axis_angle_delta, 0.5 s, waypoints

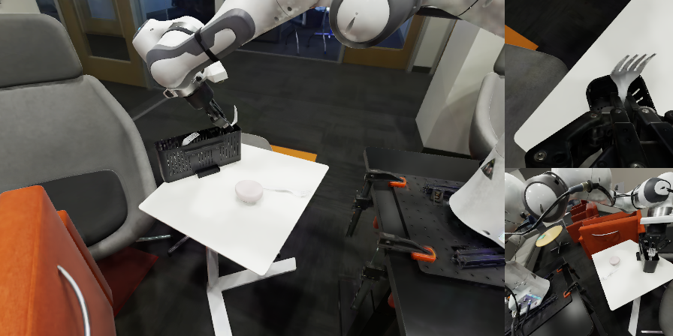R 614 -259 116, -53 -26 -81, -44 90 0, 8. Camera 409 478 536, 13 -79 -60, -98 -19 3

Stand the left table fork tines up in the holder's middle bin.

position: -0.1 0.0 0.0; rotation: 0.47 0.76 0.44 0.1; gripper: 2.5
